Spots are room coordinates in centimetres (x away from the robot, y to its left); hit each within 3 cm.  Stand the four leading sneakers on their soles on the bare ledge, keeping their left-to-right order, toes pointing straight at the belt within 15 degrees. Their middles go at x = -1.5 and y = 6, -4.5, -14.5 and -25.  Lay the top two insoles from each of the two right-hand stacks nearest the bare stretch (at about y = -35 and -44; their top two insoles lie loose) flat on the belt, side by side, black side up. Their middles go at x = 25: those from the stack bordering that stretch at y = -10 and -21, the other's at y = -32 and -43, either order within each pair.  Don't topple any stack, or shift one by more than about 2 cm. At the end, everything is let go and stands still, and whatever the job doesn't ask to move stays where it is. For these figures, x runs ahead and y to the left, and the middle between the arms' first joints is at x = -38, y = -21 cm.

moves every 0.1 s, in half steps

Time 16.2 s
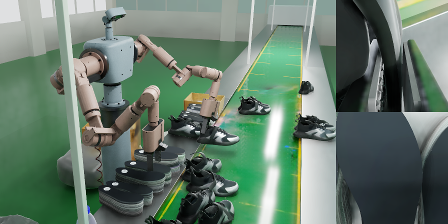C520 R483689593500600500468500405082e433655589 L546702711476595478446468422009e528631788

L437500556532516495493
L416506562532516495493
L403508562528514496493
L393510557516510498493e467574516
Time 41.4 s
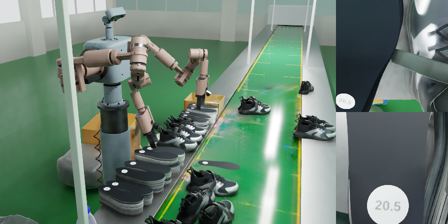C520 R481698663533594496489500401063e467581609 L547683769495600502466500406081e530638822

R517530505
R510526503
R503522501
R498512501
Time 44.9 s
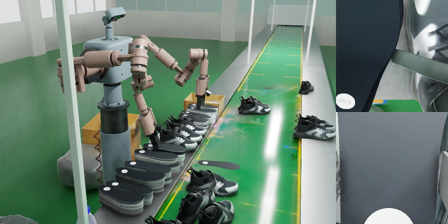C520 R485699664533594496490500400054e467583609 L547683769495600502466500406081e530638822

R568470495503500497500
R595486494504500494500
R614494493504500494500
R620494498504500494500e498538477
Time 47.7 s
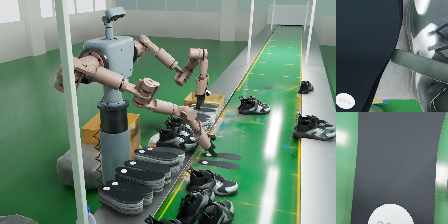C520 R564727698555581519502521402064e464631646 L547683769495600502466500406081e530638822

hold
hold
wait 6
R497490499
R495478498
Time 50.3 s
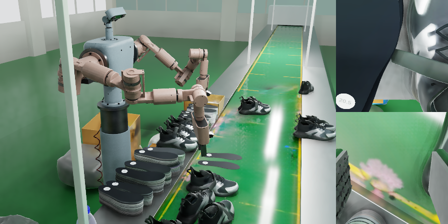C520 R538692625510598519518517403043e462609596 L547683769495600502466500406081e530638822

R470498404497494516500
R476498421498496513500
R485500446499498509500
R492498471500500506500
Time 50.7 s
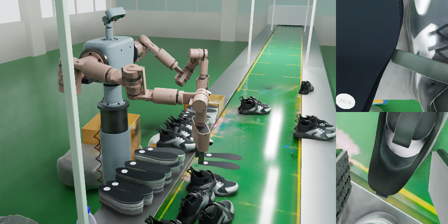C520 R534692610501598518519517403043e463605598 L547683769495600502466500406081e530638822

R496498489
Re500504500
hold
hold
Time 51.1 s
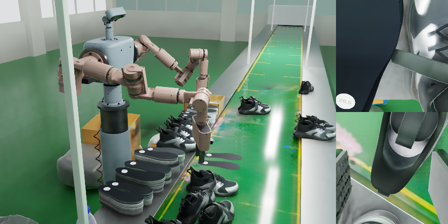C520 R534691610500598518520518404043e464605600 L547683769495600502466500406081e530638822

hold
hold
hold
hold
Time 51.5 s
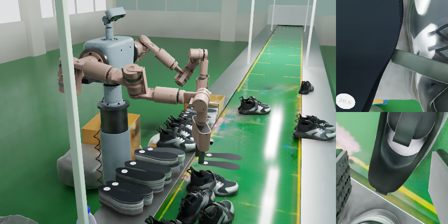C520 R534691610500598518520518404043e464605600 L547683769495600502466500406081e530638822

hold
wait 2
R497510503498502501500
R496520508
R492542518500504500493
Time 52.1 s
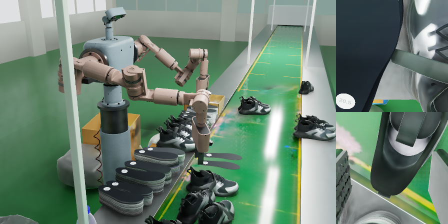C520 R533694611500598517518517403041e464607599 L547683769495600502466500406081e530638822

R486562526498508501493
R484572527498506501493
R489570523498504501495
R495564517
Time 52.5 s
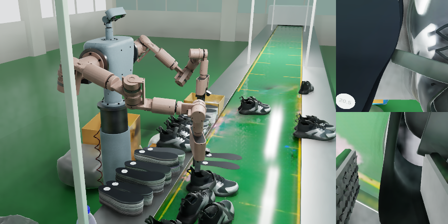C520 R531708616501599516513516402034e462616598 L547683769495600502466500406081e530638822

R501560508
R503546508
R501532508
R502516506500500500466
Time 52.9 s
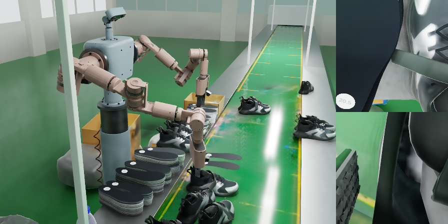C520 R531716617500599516513516402022e463619602 L547683769495600502466500406081e530638822

R501504502500500500466
R500500500500500500491
R500498500502500499492
R500498500500500500492
R500500500500500500492
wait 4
R501488504
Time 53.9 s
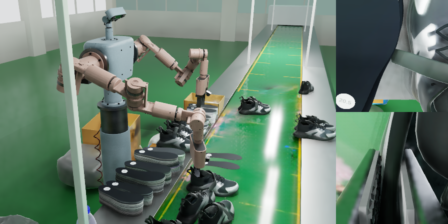C520 R531716617500599516513516402009e463619602 L547683769495600502466500406081e530638822

R503476508
R505452515
R508430523500502500492
R517442547500504500492
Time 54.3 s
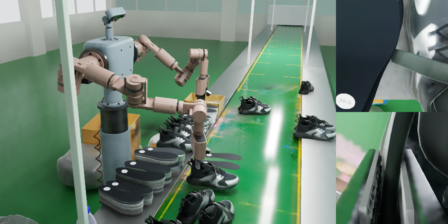C520 R533706621500599516510516402009e464615602 L547683769495600502466500406081e530638822

R523460570501506497492
R528480603501508497492
R531494616500510500492
R535496628501510497492
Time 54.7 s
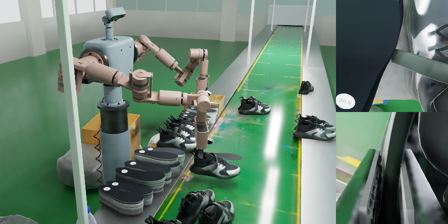C520 R538703641502599517502517401009e468613615 L547683769495600502466500406081e530638822

R536496630501510497492
R533498628502508495492
R532498631502510493492e509488603
R511500621502510495492e501508568
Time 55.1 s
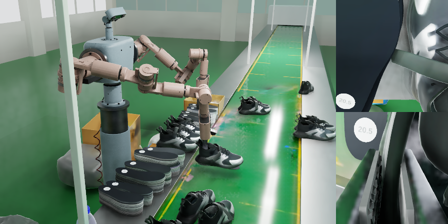C520 R546702666508598517494517402009e471610634 L547683769495600502466500406081e530638822

R487500619506510498492e496522536
R447502591501500502492
R413502567498498507492
R394504553498496505492
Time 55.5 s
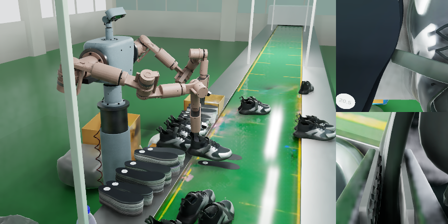C520 R533702685506598517490518402009e470618632 L547683769495600502466500406081e530638822

R386506543e475570441
R380508539e472568451
R381506540
R382506538
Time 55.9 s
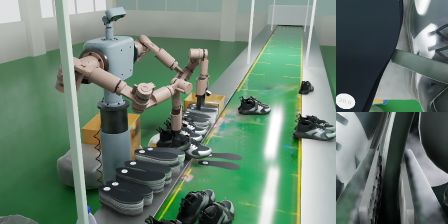C520 R508703694505598517490518402009e465630623 L547683769495600502466500406081e530638822

R384504539
R403506532
R423506528e483536506
R449516518e484536508
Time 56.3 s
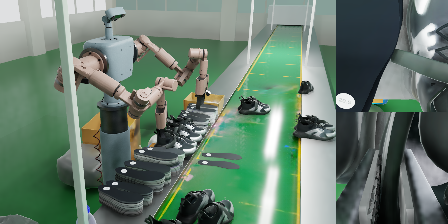C520 R489704700505598517491517402009e462636621 L547683769495600502466500406081e530638822

R469524513
R483528506
R489526504
R494514502
